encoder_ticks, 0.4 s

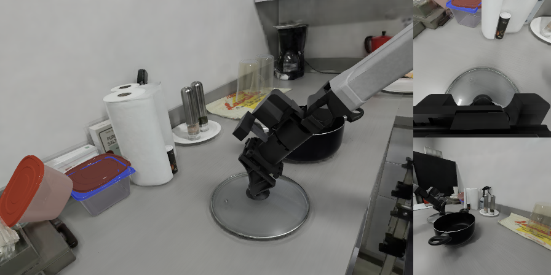R joints 20 123 82 -6 -1 0, 493 176 52, 64 24 -73, 34 -94 -1, 43. Camera 238 593 442, 62 -65 -44, -76 -64 -14
2270,3445,2985,1975,2042,2047,43

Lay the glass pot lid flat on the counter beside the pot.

2273,3445,2985,1976,2042,2048,0
